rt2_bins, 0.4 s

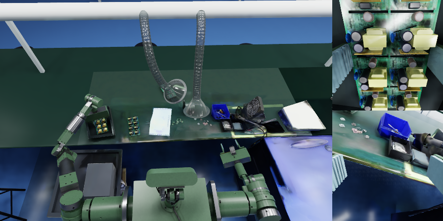R 389 -401 94, 93 0 -38, 13 -94 31, 86. L 620 446 18, -1 0 -100, 30 -95 0, 76. Camera -141 33 1258, 57 -4 -82, -4 -100 1

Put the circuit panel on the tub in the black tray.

0 128 128 128 128 128 128 1 128 128 128 128 129 127 50
